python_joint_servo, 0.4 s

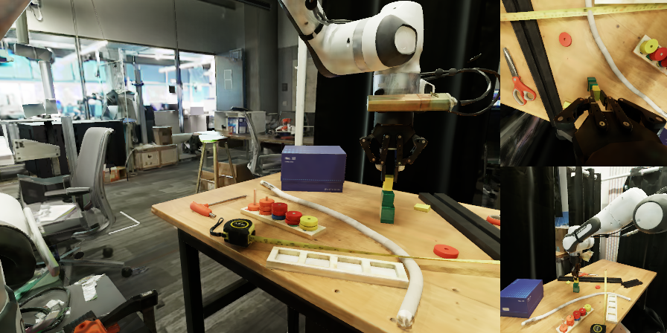R joints 5 37 -6 -85 4 123 -35, 716 1 107, 0 0 -100, -54 84 0, 16. Camera 78 -301 271, 61 76 -21, 78 -63 -2
arm.servo_j([0.088, 0.648, -0.109, -1.490, 0.076, 2.152, -0.614])
arm.gripper.move(0.016)

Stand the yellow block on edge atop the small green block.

arm.servo_j([0.089, 0.666, -0.109, -1.469, 0.076, 2.147, -0.614])
arm.gripper.move(0.000)
